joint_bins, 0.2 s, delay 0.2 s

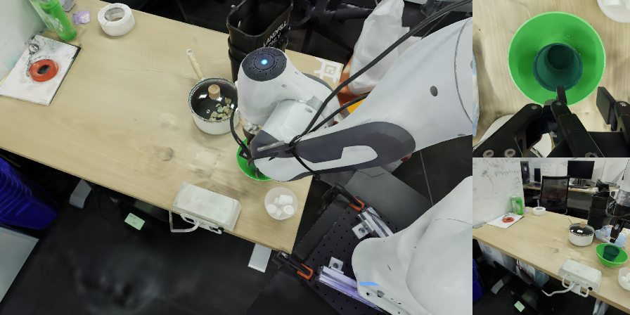R joints 1 -10 2 -153 -8 145 -3, 421 3 171, 4 -10 -99, -19 98 -10, 38. Camera 212 314 865, 30 -33 -90, -75 -67 -1

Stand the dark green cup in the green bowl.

128 129 127 128 128 129 127 109
